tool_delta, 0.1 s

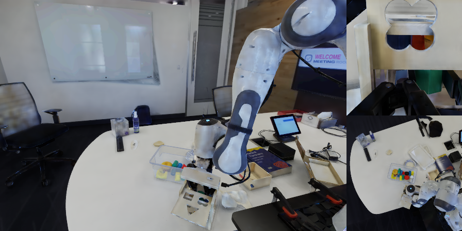R 128 568 560, 0 100 1, -91 0 40, 39. Camera 664, 1 35 94, 100 -2 0

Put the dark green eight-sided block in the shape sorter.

R500502504500500500461
